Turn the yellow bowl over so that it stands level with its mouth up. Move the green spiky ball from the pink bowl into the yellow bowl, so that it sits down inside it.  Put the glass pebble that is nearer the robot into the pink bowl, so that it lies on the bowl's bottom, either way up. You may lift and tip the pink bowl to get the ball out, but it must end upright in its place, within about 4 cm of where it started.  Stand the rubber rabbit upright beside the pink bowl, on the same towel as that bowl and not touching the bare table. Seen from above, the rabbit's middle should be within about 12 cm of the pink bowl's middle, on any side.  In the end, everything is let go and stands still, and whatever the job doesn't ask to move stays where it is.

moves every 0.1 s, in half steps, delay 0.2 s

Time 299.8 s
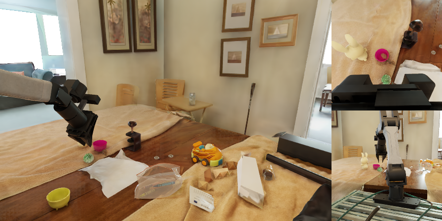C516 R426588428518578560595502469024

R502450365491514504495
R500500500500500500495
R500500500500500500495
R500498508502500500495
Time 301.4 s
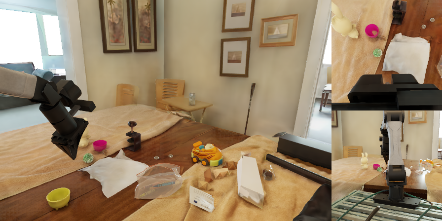C516 R425588405517587547593502463000

R500504518498498500509
R497508537498496500509
R496512574496492501523
R497524600492490502518
R497540607490488500524
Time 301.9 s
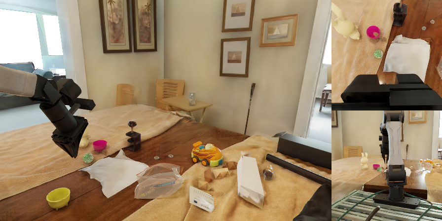C516 R425586408517586547593502464013

R498544602490488500513
R500552584492490500514
R505558568496492499500
R506564542494494499500
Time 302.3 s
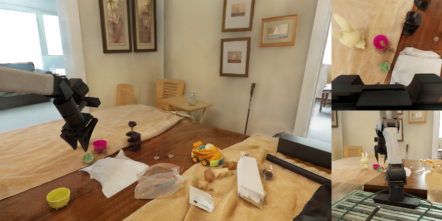C516 R424590424513588545595502469043

R507568527494496499500
R506568519494496499500
R506566519
R505558515
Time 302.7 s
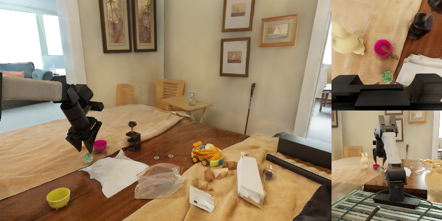C516 R424596431513588545596501471045

R504554511494498499500
R502546508494498499500
R502536508
R502530508
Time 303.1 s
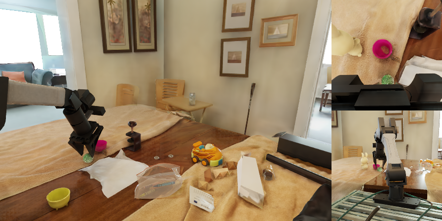C516 R425601432512589545596501471045

R502528508
R504530507
R504530507
R501526504
R500516502
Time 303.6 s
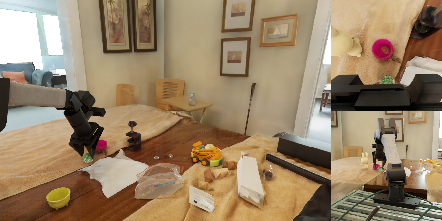C516 R425602433512589544596501471045

R501502504
R501494504
R502496502
hold
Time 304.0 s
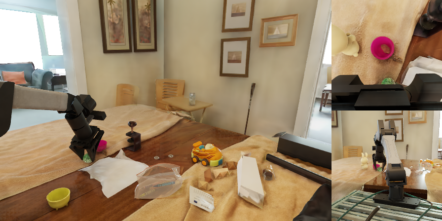C516 R425605433512589543596501472045

hold
R500500498500500500495
R500502498500500500495
R500500498500500500495
R499502496498500500495
